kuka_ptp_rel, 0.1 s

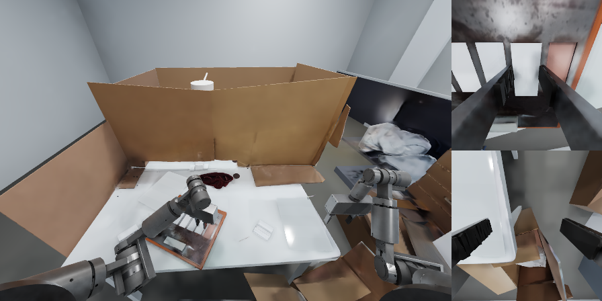R joints 120 -60 -69 -101 11 139 -7, 472 -536 58, -1 2 -100, -1 -100 -2, 96. L joints 48 101 -47 -76 -19 120 -42, 461 123 35, 0 0 -100, -38 -93 0, 33. Torso joints 0. Base. Camera 58 -2 767, 82 1 -58, 1 -100 0

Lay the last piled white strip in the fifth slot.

L: PTP_REL {A1 0.09, A2 -0.05, A3 0.05, A4 0.11, A5 0.03, A6 -0.23, A7 0.04}
L: GRIP(25.9)
